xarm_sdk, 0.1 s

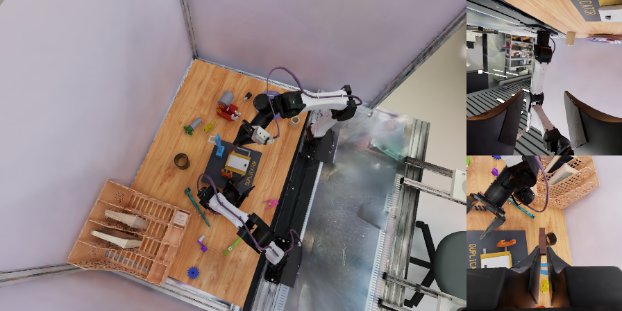R 318 -41 359, 35 86 -36, 82 -10 56, 10. L 239 49 151, -50 -67 -55, 84 -52 -13, 54. Camera 214 303 1349, 10 -28 -95, -94 -34 0
right.set_servo_cartesian([318.1, -40.6, 359.3, 122.7, -48.3, 132.1])
right.set_gripper_position(97)
left.set_servo_cartesian([239.3, 48.9, 151.5, -166.8, 55.7, 69.3])
left.set_gripper_position(548)

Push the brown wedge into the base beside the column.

right.set_servo_cartesian([290.1, -33.1, 336.5, 129.3, -44.9, 130.7])
right.set_gripper_position(0)
left.set_servo_cartesian([239.3, 48.8, 151.6, -166.8, 55.7, 69.3])
left.set_gripper_position(547)
